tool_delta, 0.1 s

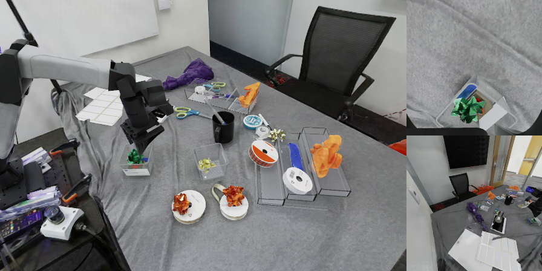R -256 519 531, -1 99 12, 63 10 -77, 59. Camera 623, -4 67 74, 100 6 0

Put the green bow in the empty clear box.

R490495532509491496499
